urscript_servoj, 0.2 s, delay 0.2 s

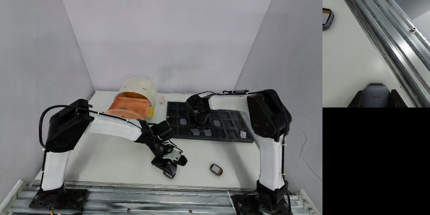R joints 31 118 84 -48 6 33, 365 -202 40, 17 -2 -99, 4 100 -2, 47. L joints -63 118 77 -25 35 49, 118 -50 58, -36 -55 -75, -85 53 2, 40. Camera -174 2 672, 75 1 -66, 2 -100 2
servoj([0.5376, 2.0619, 1.4624, -0.8325, 0.1120, 0.5760]) # right
rq_move(129) # right
servoj([-1.1052, 2.0607, 1.3508, -0.4394, 0.6096, 0.8576]) # left
rq_move(149) # left

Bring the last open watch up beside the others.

servoj([0.5544, 1.8552, 1.2665, -0.8136, 0.0820, 0.4147]) # right
rq_move(78) # right
servoj([-1.1031, 2.1041, 1.3510, -0.4127, 0.6168, 0.8801]) # left
rq_move(161) # left
